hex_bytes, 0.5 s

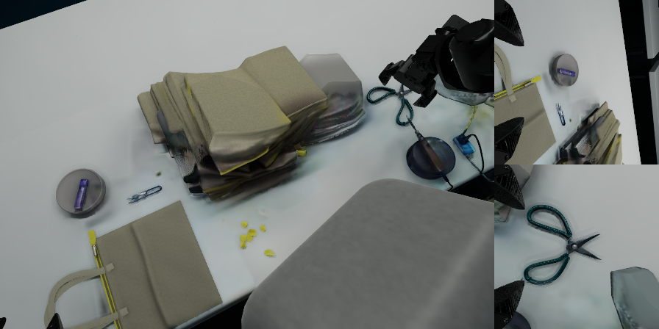R 445 769 494, 18 96 19, 74 -1 -67, 92. L -405 636 -69, -7 57 82, 100 1 8, 92. Camera 860, 0 94 34, 100 0 0

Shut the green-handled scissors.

7F97E87FF8158007F7000800800800800800800000
